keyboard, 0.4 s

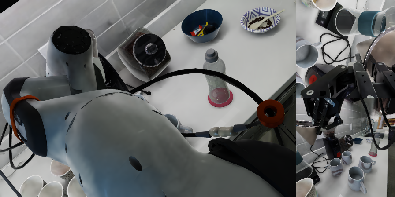R -434 532 490, -59 76 28, -69 -65 33, 15. Camera 846, -25 75 62, 95 31 0

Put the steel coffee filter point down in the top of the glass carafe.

> a39 r5 i2 j4 x15
